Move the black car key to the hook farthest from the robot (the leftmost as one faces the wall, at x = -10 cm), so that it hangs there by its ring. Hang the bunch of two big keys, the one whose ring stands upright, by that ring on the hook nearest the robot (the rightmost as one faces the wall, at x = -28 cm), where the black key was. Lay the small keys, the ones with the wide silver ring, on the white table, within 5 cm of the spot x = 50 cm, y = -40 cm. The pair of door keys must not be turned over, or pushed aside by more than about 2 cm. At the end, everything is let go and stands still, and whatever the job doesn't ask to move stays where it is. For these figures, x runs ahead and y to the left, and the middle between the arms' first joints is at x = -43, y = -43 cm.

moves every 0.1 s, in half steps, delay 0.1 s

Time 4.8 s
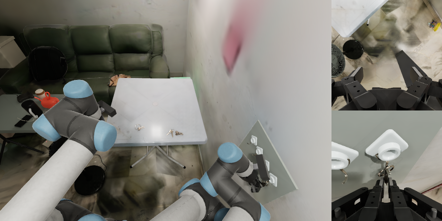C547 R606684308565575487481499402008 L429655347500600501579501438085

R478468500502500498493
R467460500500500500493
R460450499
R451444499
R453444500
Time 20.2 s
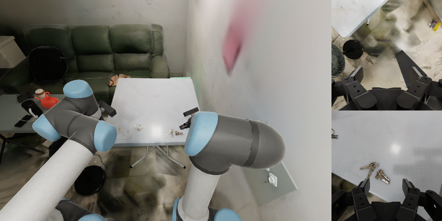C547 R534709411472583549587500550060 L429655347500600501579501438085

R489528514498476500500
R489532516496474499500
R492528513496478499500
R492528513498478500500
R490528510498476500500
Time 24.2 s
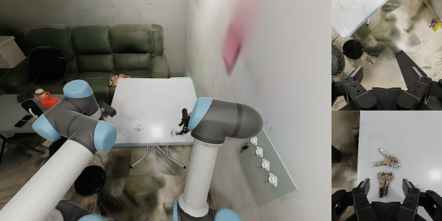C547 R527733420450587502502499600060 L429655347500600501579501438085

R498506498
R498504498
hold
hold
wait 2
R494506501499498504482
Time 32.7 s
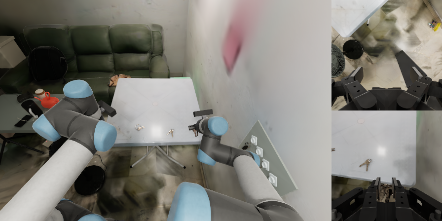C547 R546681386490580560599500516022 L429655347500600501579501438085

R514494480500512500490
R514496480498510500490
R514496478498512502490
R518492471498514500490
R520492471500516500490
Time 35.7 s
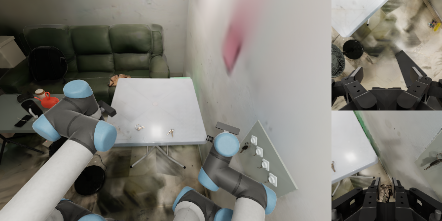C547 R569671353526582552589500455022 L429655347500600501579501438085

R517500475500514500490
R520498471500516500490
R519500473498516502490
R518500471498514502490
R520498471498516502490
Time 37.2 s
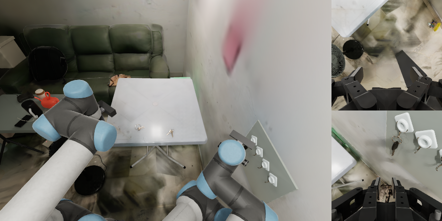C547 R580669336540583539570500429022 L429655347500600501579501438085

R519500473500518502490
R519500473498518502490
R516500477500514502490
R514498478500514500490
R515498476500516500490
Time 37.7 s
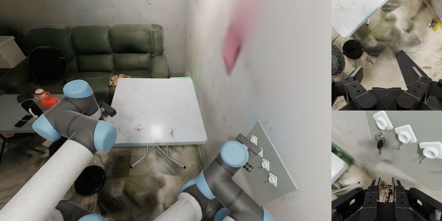C547 R584669330544583534560500420022 L429655347500600501579501438085

R517500473500518500490
R520500471500520502490
R519500473500518500490
R517500473500520502490
R517500473500520500490
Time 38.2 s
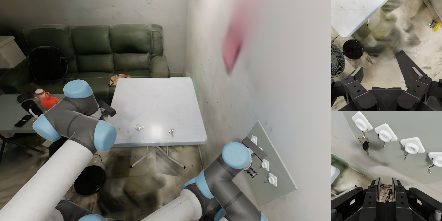C547 R589668324549583526548500412022 L429655347500600501579501438085

R520500471500522502490
R520502471500522502490
R514502478500516502490
R512502480500516500490
R512500480500518500490
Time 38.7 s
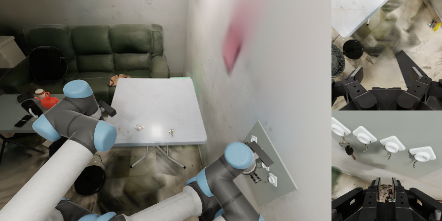C547 R592669318551584519535500406022 L429655347500600501579501438085

R515502476500522500490
R514502478500520502490
R513502482500516502490
R511502484500516502490
R509504485500516502490
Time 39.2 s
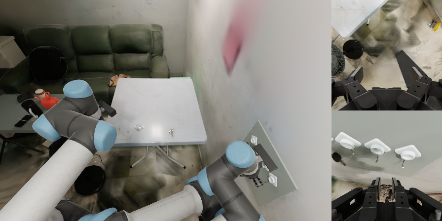C547 R595669314553584512521500402022 L429655347500600501579501438085

R509504485498514502490
R508502487500512502490
R508500489500512500490
R508500491500512500490
R506502491500510500490
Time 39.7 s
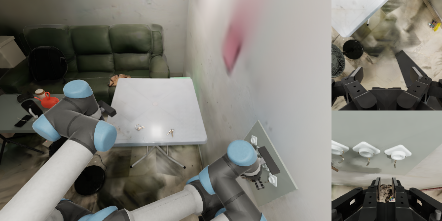C547 R596669311554584506511500401022 L429655347500600501579501438085

R505502493500508502490
R505502493500508502490
R505502495500508502490
R503502494500508500490
R503502496500508500490
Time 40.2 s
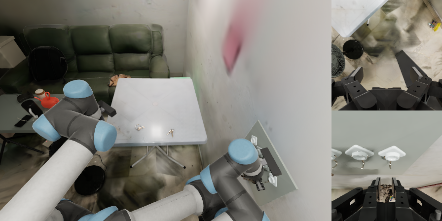C547 R598669309554584502504500400022 L429655347500600501579501438085

R503502494500506500490
R505502495500506502490
R505500495500506502490
R505502497500508502490
R503502496500506500490
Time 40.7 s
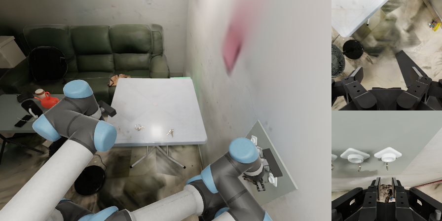C547 R598669308553585499498500400022 L429655347500600501579501438085

R503502496500506500490
R503502496500506502490
R503504496500506502490
R503502496500506502490
R503502496
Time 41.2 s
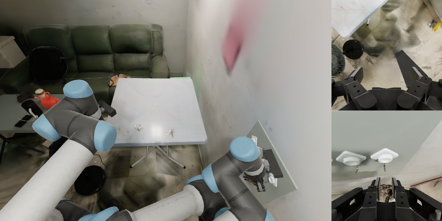C547 R599669307553585496493500400022 L429655347500600501579501438085

hold
hold
hold
hold
R508504499
R516506501
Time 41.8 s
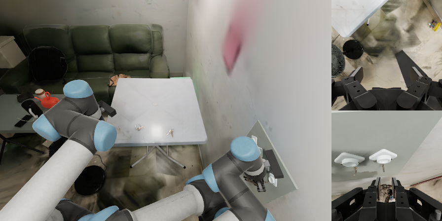C547 R599669306553585496492500400022 L429655347500600501579501438085

R520506502
R518506501
R516506501
R516506501
R516506501
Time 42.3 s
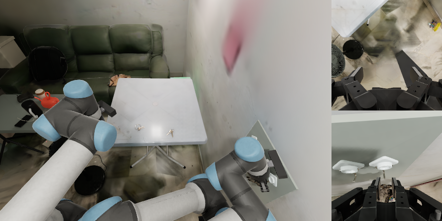C547 R603670307553585496492500400022 L429655347500600501579501438085

R510504500
R510506500
R508506499
R510506500
R508504501
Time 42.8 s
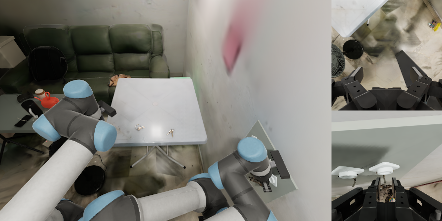C547 R605671307553585496492500400022 L429655347500600501579501438085

R510504502
R508504501
R506504499
R504506499
R504508499
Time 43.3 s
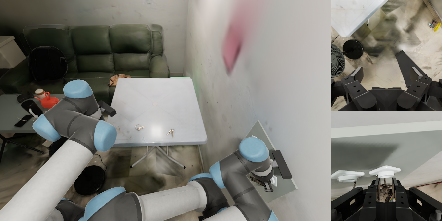C547 R607671307553585496492500400022 L429655347500600501579501438085

R504506501
R504506501
R504506501
R504508501
R504506501
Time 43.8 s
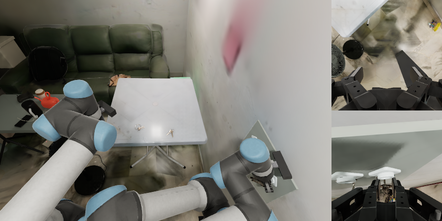C547 R608672307553585496492500400022 L429655347500600501579501438085

R502506500
R502506500
R502508500
R502508500
R500500500
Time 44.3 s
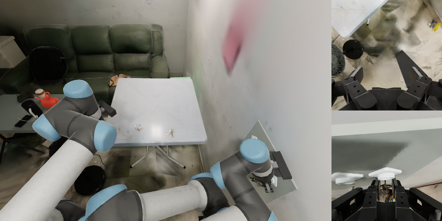C547 R608672307553585496492500400022 L429655347500600501579501438085

R500500500
hold
hold
hold
hold
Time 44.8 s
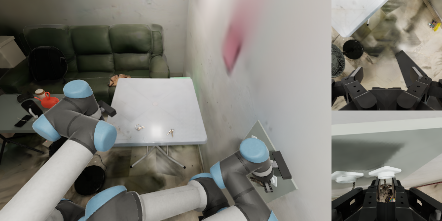C547 R608672307552585496492500400022 L429655347500600501579501438085

R500502500500498500490
R502504500500496500490
R502506500500494500490
R500504500
R500504500500494500490
R500506500
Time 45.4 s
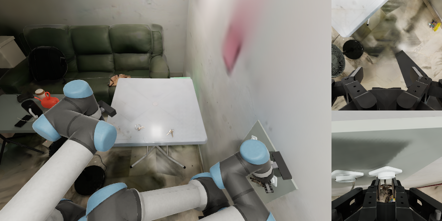C547 R608673307553585497495500400022 L429655347500600501579501438085

R500508500500494500490
R500506500
hold
hold
hold
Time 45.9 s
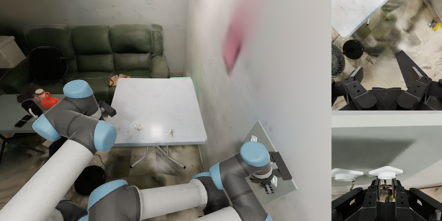C547 R608674307553585499498500400022 L429655347500600501579501438085

hold
R500502500500498500515
R500500500500498500515
R500500500500498500515
R498500500500500500508
hold
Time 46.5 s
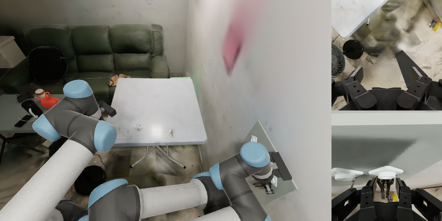C547 R608674307553585499499500400036 L429655347500600501579501438085

hold
hold
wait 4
R490488498
R480478498
R462456505499510494514
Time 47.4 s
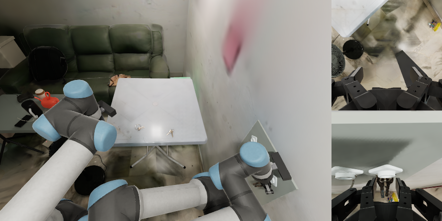C547 R606673307553585499499500400036 L429655347500600501579501438085

R455444514499518486514
R445430524498528477533
R442428526499532473521
R462450521499522482518
R486478510499510492506
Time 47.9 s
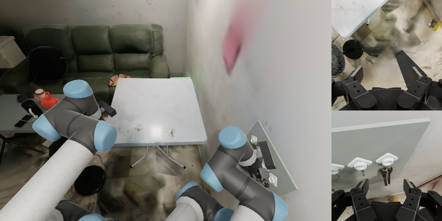C547 R596661310562577489482500402067 L429655347500600501579501438085

R502498502
hold
hold
hold
hold
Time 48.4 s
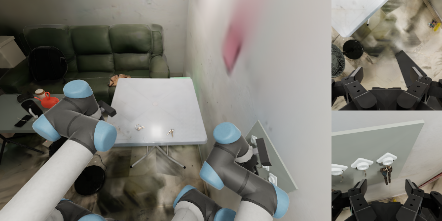C547 R595659311563576487479500402070 L430655347500600501579501438085

L503502507
L509508528500506500500
L519518560500512500500
L527530594500520500500
L537546621500524500500
L541566642500530500500
L545588657500534500500
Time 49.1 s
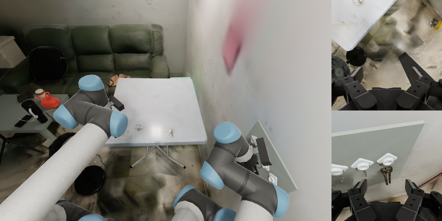C547 R595659311563576487479500402070 L436662368500600501568501427085

L543610666500536500500
L541632668500538500500
L535652663500538500500
L529670652500538500500
L522680636500536500500
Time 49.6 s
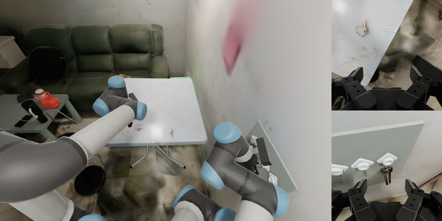C547 R595659311563576487479500402070 L444689401500600501547501412085

L515684617500536502500
L511680597500532502500
L506666576500528500500
L502644557500524500500
L497612538500518500500
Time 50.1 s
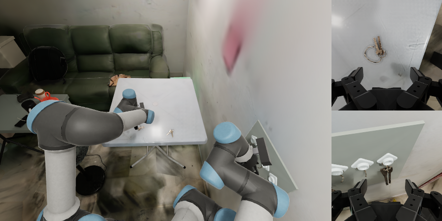C547 R595659311563576487479500402070 L447727424500600501523501403085

L498572522500512500500
L498534510
L500510502
L498504502
L498504502
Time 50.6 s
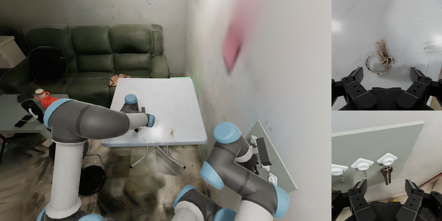C547 R595659311563576487479500402070 L447739428500600501516501401085

L498504502
L498504500
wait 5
L504502501500496500460
L508504499500492500460
L510504500500490500460
L510504500500492500466
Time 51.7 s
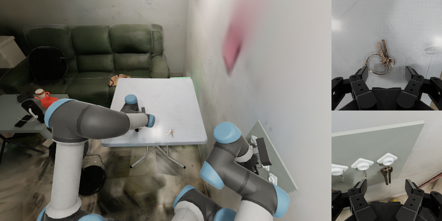C547 R595659311563576487479500402070 L447740428500600501519501402060

L508504499500492500482
L508502499500492500491
L508502499500494500500
L508502499500496502500
L508504499500496502500
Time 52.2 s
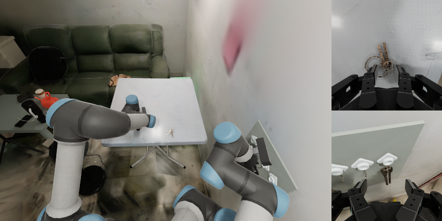C547 R595659311563576487479500402070 L449740428500600501525501403034

L506504499
L506504499500496500500
L504504499
L504506499
L502506498
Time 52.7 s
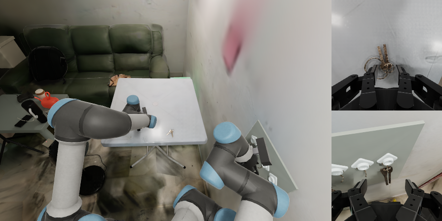C547 R595659311563576487479500402070 L449741428499600502527502404034

L502506498
L502506498
L502506498
L502506498
L502506498
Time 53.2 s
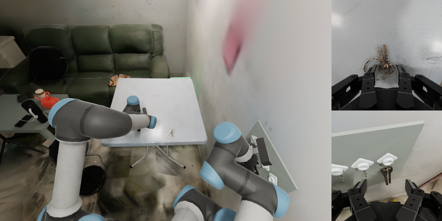C547 R595659311563576487479500402070 L450742428499600502527502404034

L502506498
L502504498
hold
hold
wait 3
L500500498500500500466
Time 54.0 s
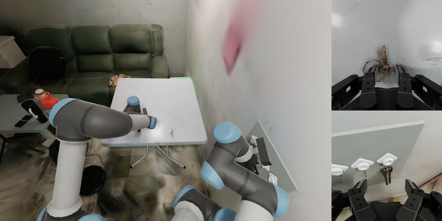C547 R595659311563576487479500402070 L450743428499600501527502404034

L500500498500500500466
L500500500500500500468
L500494498500500500473
L500494500500500500473
L500500500500500500473
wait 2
L499490496
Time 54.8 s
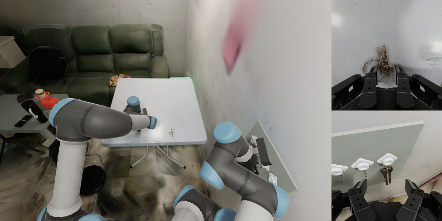C547 R595659311563576487479500402070 L450743428499600501527501404027

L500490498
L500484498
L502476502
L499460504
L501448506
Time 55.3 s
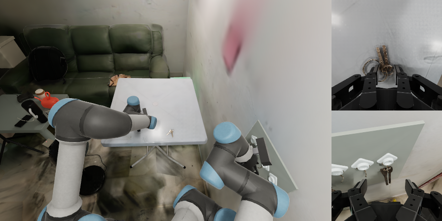C547 R595659311563576487479500402070 L450742427499600501527501404027

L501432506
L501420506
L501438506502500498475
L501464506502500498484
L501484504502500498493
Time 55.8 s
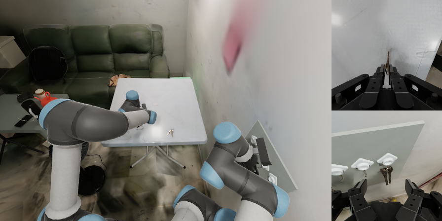C547 R595659311563576487479500402070 L450731427499600500527501404004

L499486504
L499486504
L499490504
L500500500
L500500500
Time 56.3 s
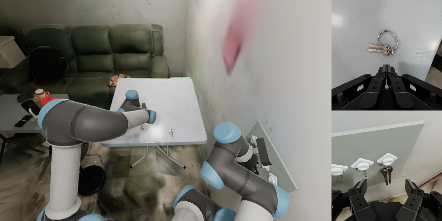C547 R595659311563576487479500402070 L450730427500600501527501404001

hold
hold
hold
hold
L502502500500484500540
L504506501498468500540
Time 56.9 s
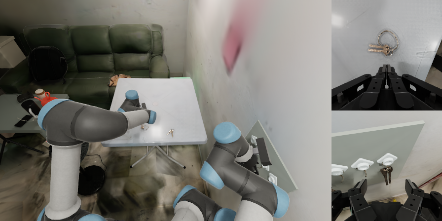C547 R595659311563576487479500402070 L450730427500600501528501404001

L506508501498456500540
L506512501498456500540
L506516499500456500540
L508518499498456500540
L508518499498456500531
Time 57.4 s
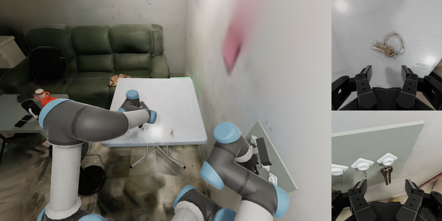C547 R595659311563576487479500402070 L451730428500600501557501418061

L508520499498456500518
L507520497498456500505
L507522497498456500500
L507522497496456499500
L506522499498456500500
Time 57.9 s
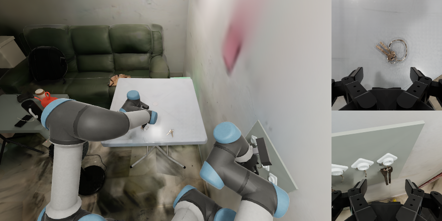C547 R595659311563576487479500402070 L453732428501600501583500445085

L509522498498456500500
L507522497498456500500
L507522497496456499500
L507522497496458501500
L505520497498472502500
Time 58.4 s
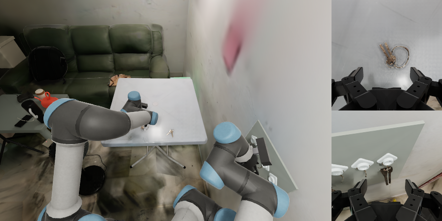C547 R595659311563576487479500402070 L454734429501600501597499476085

L505518497498476502500
L503518496498476500500
L505518497498472500500
L505518497498474500500
L505518497498476500500
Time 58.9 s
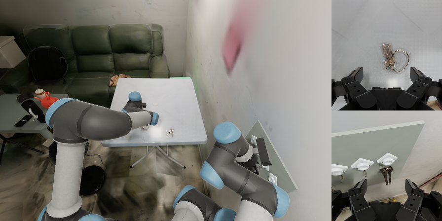C547 R595659311563576487479500402070 L455735429501600501600499496085

L503520496496476499500
L503518496498480502500
L503518496498480502500
L503518496498478502500
L503518496496476499500
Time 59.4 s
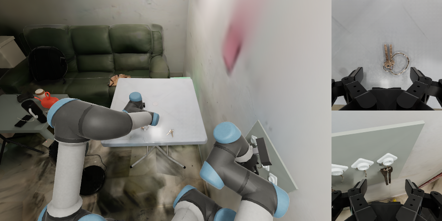C547 R595659311563576487479500402070 L456736429501600501599499511085

L503518496498478500500
L505516497498478500500
L502518498498478500500
L502518498498476502500
L503518496498480502500
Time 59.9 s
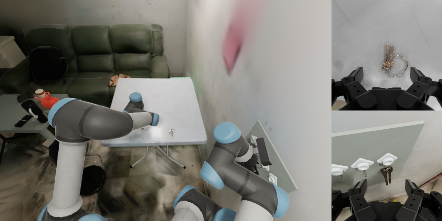C547 R595659311563576487479500402070 L456737429502600501596498529085

L503514496498488502500
L501514496
L501514496
L501514496
L501514496
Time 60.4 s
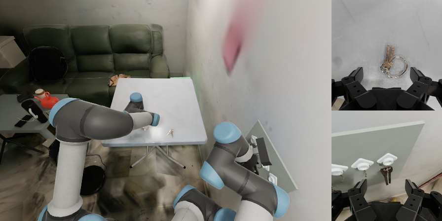C547 R595659311563576487479500402070 L457738429502600501593498536085

L500510498
L500506498
hold
hold
hold
L500504502500498502460
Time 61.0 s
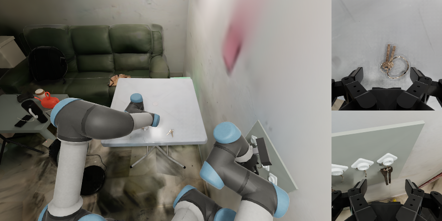C547 R595659311563576487479500402070 L457739429501600500593499536085

L502506502500496502460
L502506502499496504460
L502504500498498502467
L502504502500498502482
L502506502500498500491
